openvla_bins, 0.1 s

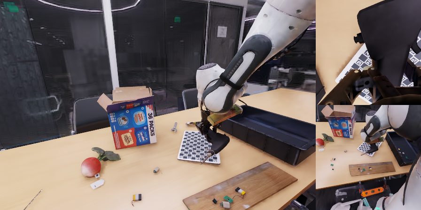R 256 146 744, 22 85 48, -91 36 -22, 45. Camera 506, -2 -95 -32

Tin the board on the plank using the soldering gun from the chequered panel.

121 128 138 124 128 131 15
